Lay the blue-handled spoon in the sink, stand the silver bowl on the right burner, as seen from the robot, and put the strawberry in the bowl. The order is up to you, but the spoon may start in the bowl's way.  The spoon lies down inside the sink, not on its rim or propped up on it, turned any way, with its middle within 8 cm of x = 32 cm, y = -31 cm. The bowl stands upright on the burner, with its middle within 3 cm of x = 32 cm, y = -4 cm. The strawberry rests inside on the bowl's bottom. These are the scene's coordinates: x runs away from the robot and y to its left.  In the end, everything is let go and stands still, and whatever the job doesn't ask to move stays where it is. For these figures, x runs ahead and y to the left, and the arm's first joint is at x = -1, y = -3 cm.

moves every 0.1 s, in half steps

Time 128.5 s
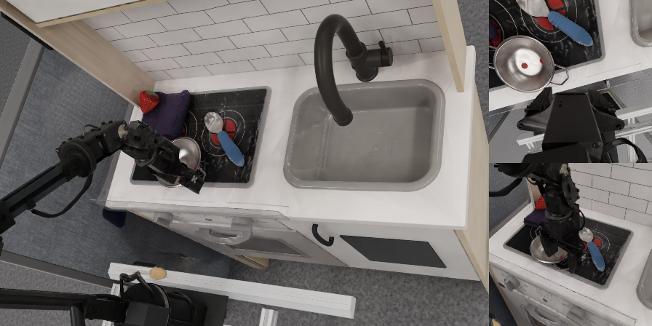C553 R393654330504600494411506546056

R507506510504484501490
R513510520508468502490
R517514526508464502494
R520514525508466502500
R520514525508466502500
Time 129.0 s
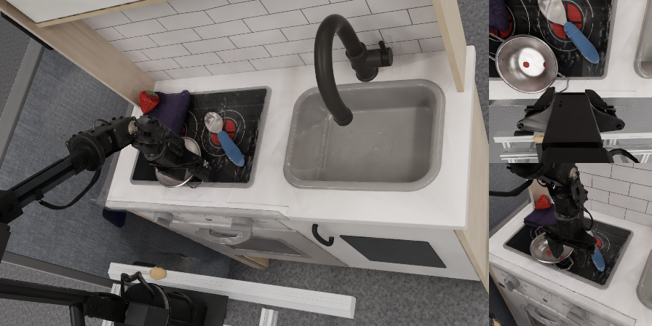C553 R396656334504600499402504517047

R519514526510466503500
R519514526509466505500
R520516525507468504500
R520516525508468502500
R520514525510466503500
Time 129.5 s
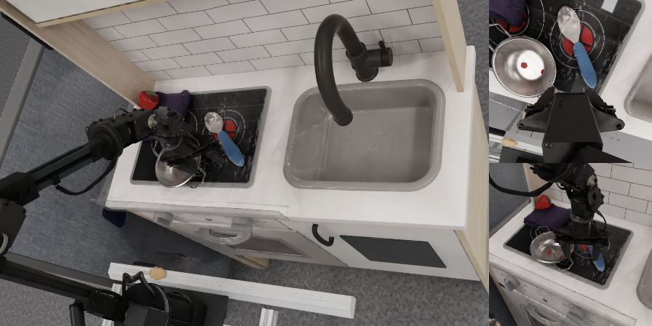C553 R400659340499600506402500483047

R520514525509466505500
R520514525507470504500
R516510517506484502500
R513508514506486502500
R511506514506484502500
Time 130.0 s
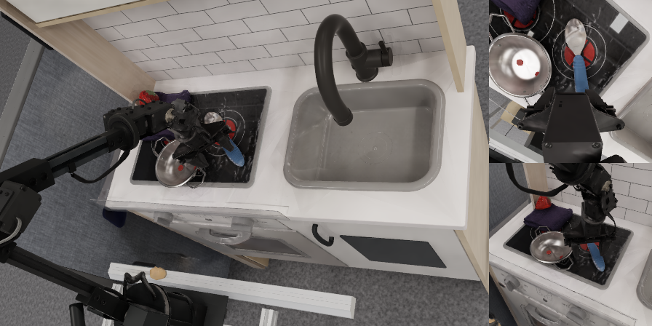C553 R403661345494599509409499459047

R513508514506484500500
R511508512506486500500
R511508512506488502500
R513506514506486502500
R511506512504490501500
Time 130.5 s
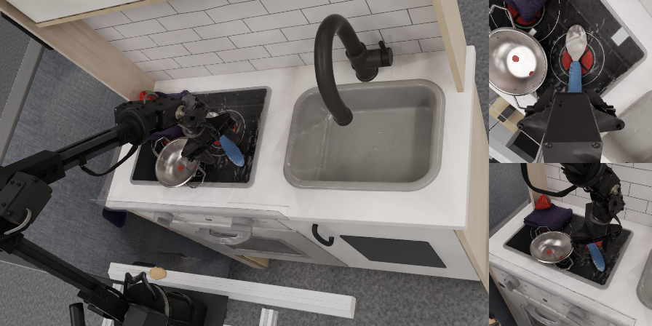C553 R405663347492599511416499446047

R508504507
R504502501
hold
R504502501
R504502501
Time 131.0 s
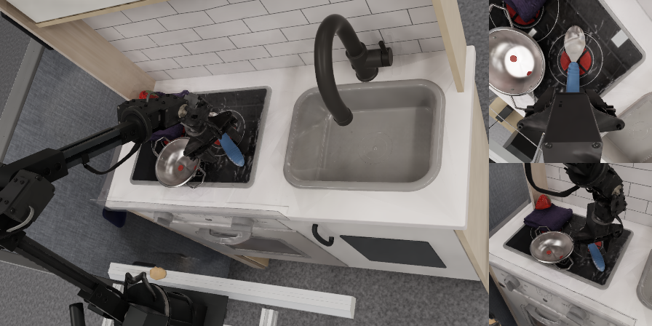C553 R405663348492599512416499446047

hold
hold
hold
hold
R499512502
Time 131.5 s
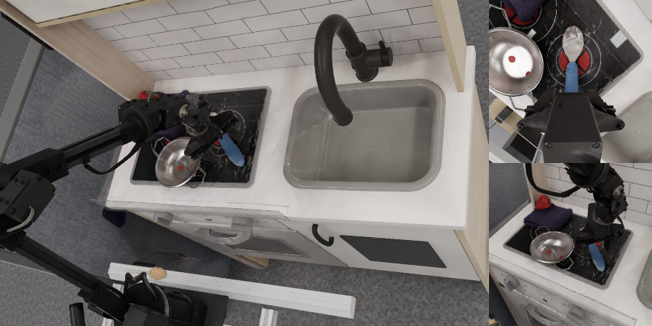C553 R406663348492599513416500446047

R498520501
R496520501
R496516501
R496516501
R496516501
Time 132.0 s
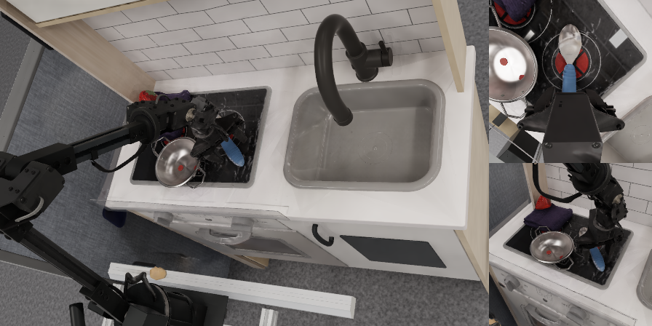C553 R406667349492599513415501447047

R496512501
R494510500
R493512502
R494508500500498500460
R496504499498498499460
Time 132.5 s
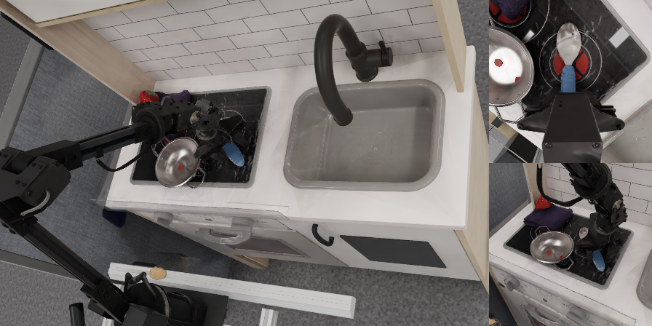C553 R406669350492599514415501447028

R496502499498498499467
R496500499500498500478
R496500499500498500478
R494502498498498501478
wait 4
R507480498500512500490
R518460497502526499490
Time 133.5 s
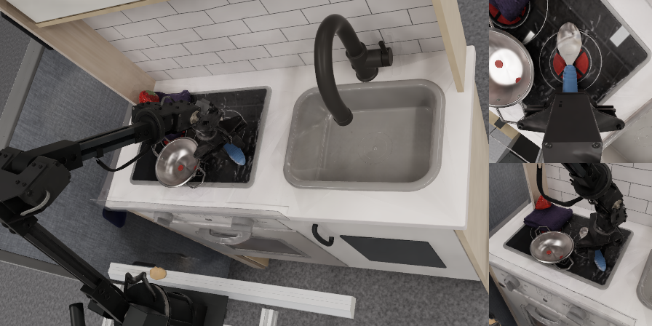C553 R406669349492599513413499452023

R527462493502534499490
R535466494505536497490
R543480490502540499490
R546488486501540498490
R550494485501540496490
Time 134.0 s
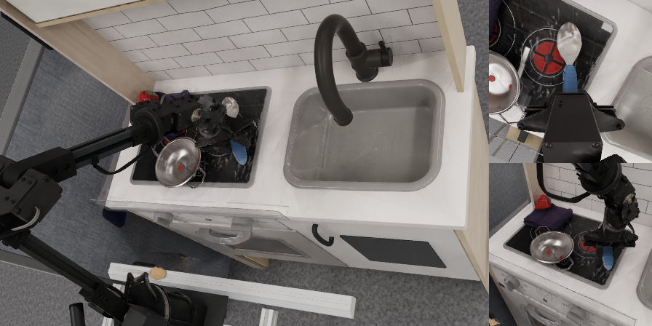C553 R412664348496599516402499482023

R552496486503542497490
R552496486503542497490
R554498487504542495490
R554500487503542497490
R554500487503542497490
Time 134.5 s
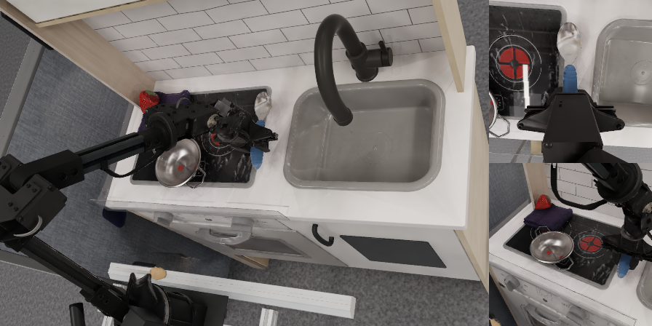C553 R422664345503598517402499518023

R556500487503542497490
R556500487503542497490
R554500487503542497490
R554502487503542497490
R554502487501542496490
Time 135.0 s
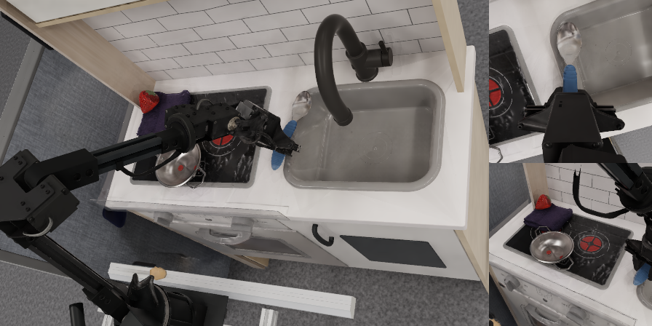C553 R433665342509598517415499553023

R556502485501542496490
R551504488503540497490
R550506487503540497490
R547510489501538496490
R542516491501536496490
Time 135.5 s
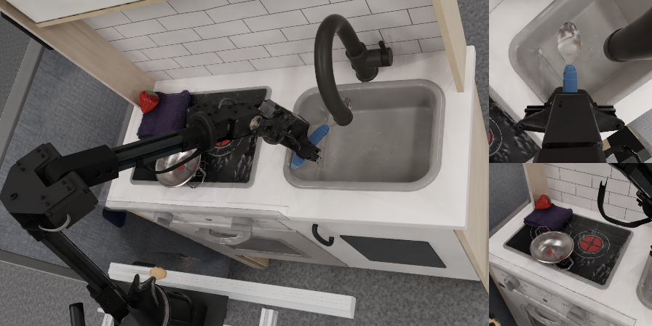C553 R443668340515598513438499579023

R541534495501520496490
R540548497501506496490
R528536496
R521532498
R520530502
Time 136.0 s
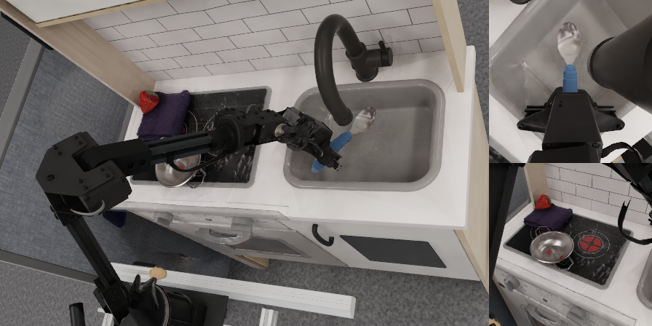C553 R448677340517598513444499583023

R516534501
R513518498
R513514498
R515514500
R516514501
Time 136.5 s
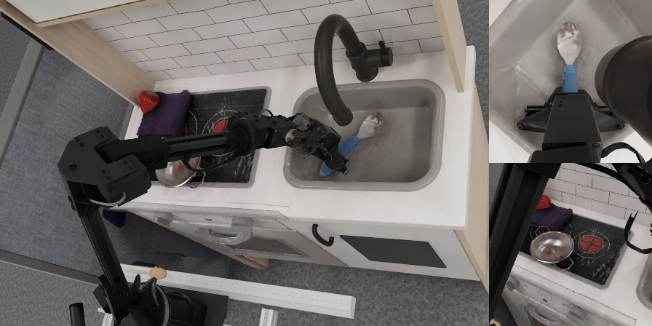C553 R449683341517598512444499583023

R515514498
R515506500
R513508498
R515508500
R513510498
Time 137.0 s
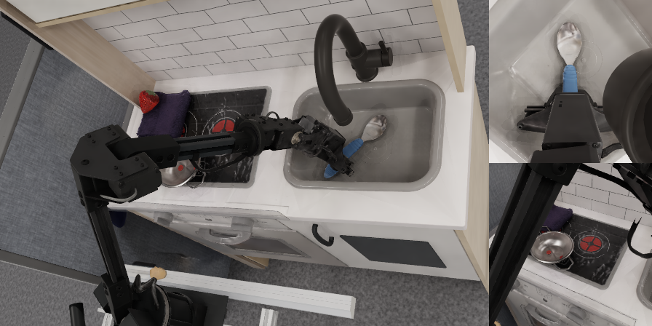C553 R450686341517598512444499583023

R513504498501500498514
R511500497501500498513
R511500497501502498511
R509498496
R509498498
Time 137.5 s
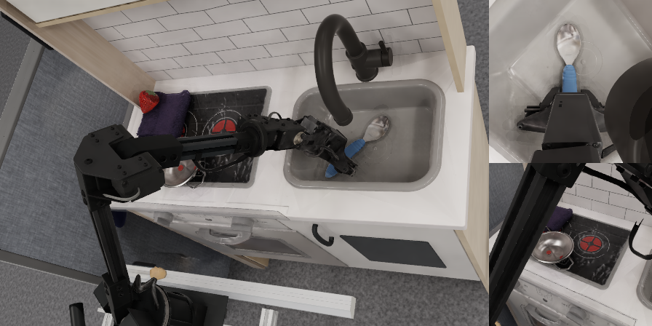C553 R451686341517598512443499582035

R509498498
R507498498
R504498499
hold
hold
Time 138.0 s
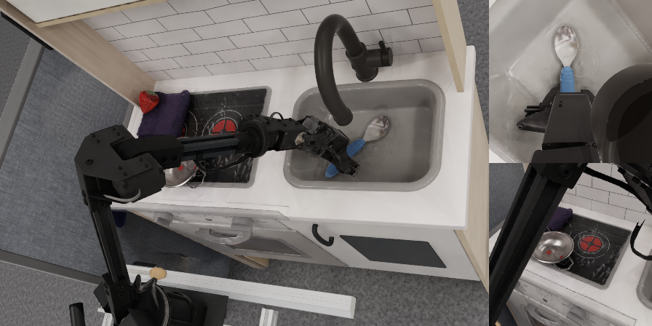C553 R452686341518598512444500583035

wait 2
R494478498
R490456493
R479424492
R471402492
R463418498500492500495
R460440503501486502495
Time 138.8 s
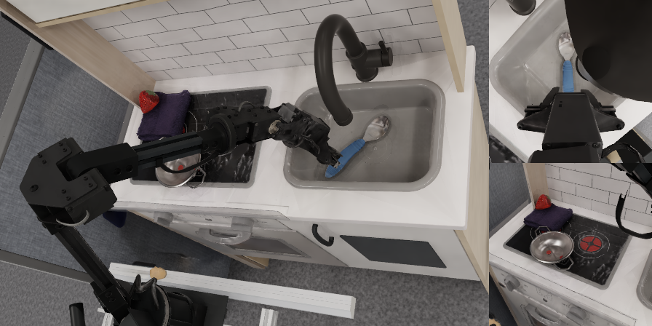C553 R448670339519597513443500582032

R450462506498474508500
R445472511497464510500
R440480514499462512500
R435484514499462512500
R433486514499462512500
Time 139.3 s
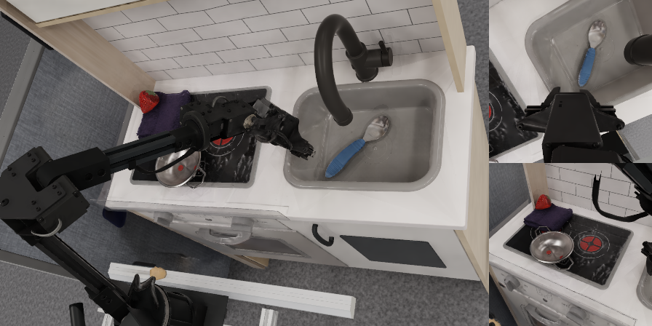C553 R438665341508599514420498560031

R431486515499462512500
R431488515499462512500
R431488515499462512500
R432486513499462512500
R430486513499460512500
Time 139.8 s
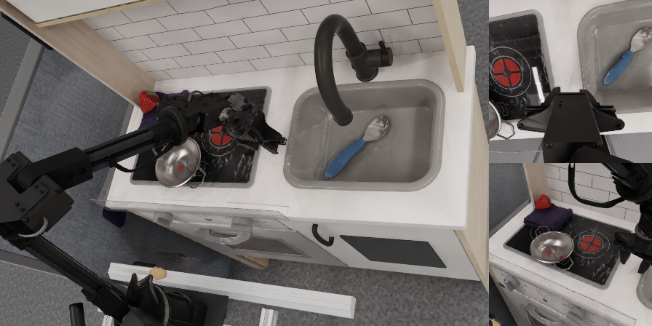C553 R424662344496599513405492531031

R430486513499460512500
R430488513498462514500
R432488513498462514500
R433486514499462512500
R432486513499460512500
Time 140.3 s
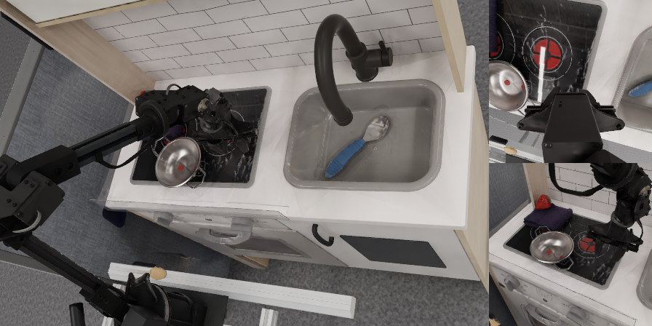C553 R410661345483598506401483499031

R432486513500460513500
R455488512502476509500
R459492511500480506500
R455494510500476508500
R454494509500474508500
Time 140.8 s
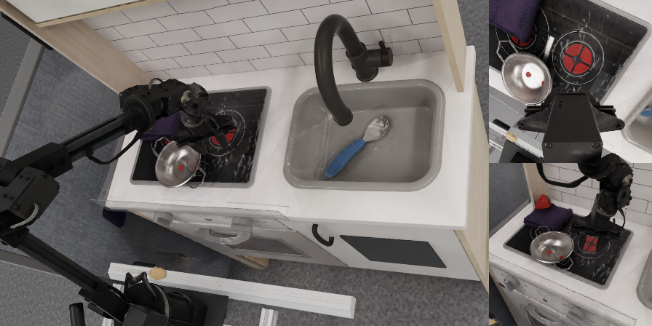C553 R401659348478597502405479477031

R460496507500480508500
R465498504500484508500
R469500506500486506500
R470502504498486506500
R476500503498490506500
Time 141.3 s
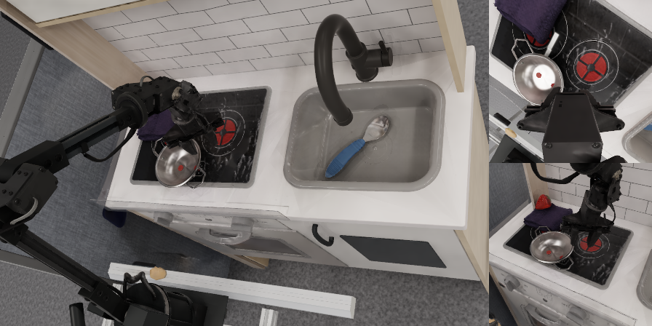C553 R397659349475597499409477465031

R477502502498492508500
R474502503498490508500
R474502503498490506500
R480500503498494506500
R485498502
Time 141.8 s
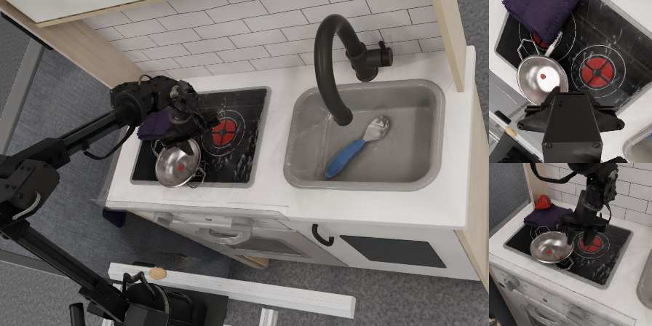C553 R395660350474596497412475461031

R485498500
R486498498
R486498498
R492500500
R494500498
